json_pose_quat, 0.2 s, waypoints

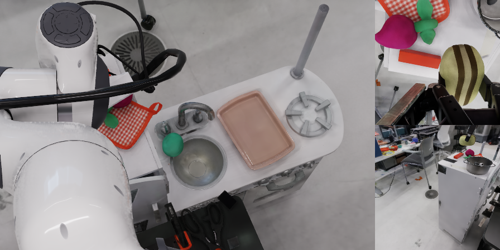R 600 3 133, 25 13 -96, -30 95 5, 44. Camera 96 -65 1054, 35 -13 -93, -34 -94 0
{"arm": {"position": [0.600, 0.003, 0.133], "rotation": [0.137, -0.148, 0.978, 0.047], "gripper": 0.044}}

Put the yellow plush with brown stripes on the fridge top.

{"arm": {"position": [0.613, 0.050, 0.097], "rotation": [0.152, -0.128, 0.979, 0.038], "gripper": 0.004}}
